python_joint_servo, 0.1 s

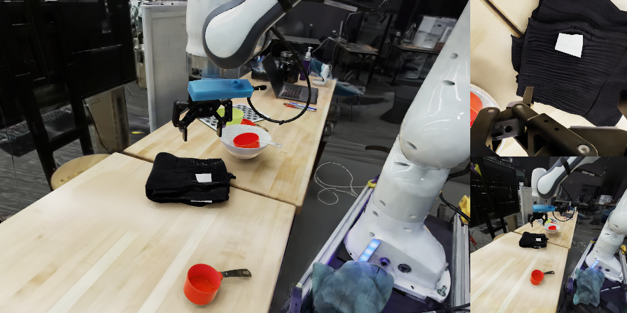R joints 1 -5 15 -140 -1 137 44, 464 127 140, 2 -1 -100, 48 88 0, 88. Camera 34 593 474, 48 -70 -52, -79 -61 8
arm.servo_j([0.010, -0.082, 0.266, -2.443, -0.013, 2.389, 0.775])
arm.gripper.move(0.088)

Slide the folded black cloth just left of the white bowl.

arm.servo_j([0.006, -0.109, 0.268, -2.452, 0.028, 2.355, 0.726])
